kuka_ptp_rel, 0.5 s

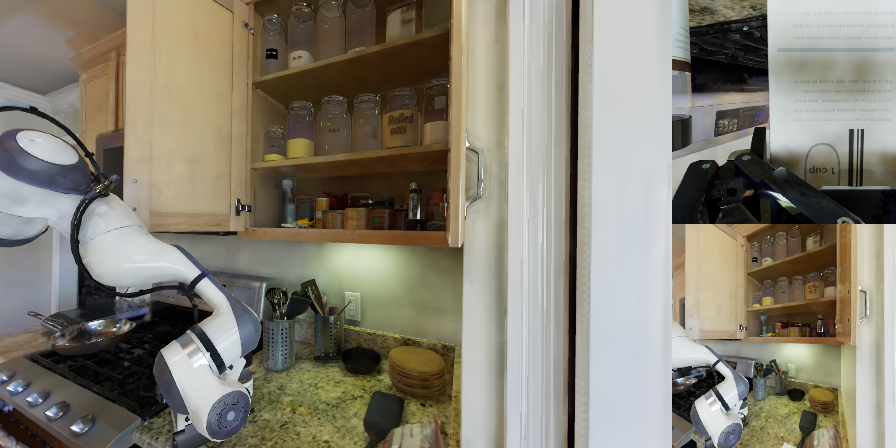R joints 54 46 -59 -145 124 75 -154, 493 149 141, 42 87 -26, -90 43 0, 87. Camera 44 -480 530, 90 44 0, 44 -90 1

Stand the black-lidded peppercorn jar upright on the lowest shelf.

PTP_REL {A1 -1.32, A2 4.64, A3 -7.24, A4 -2.07, A5 -5.45, A6 -8.03, A7 -0.34}
GRIP(88.3)
